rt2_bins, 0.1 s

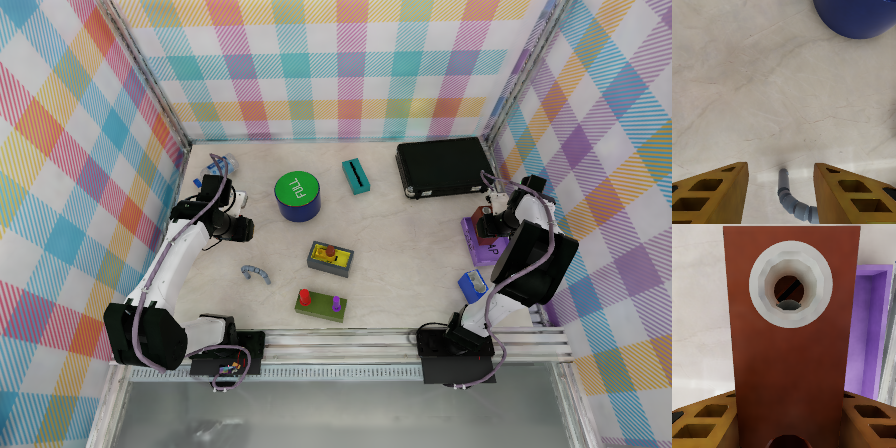R 309 -452 80, 26 1 -97, 7 -100 0, 40. L 271 273 168, 37 -5 -93, -12 -99 1, 37. Camera -172 1 967, 50 1 -87, -1 -100 -1

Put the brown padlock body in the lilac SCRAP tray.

0 129 128 128 129 127 128 255 128 128 128 128 128 128 152
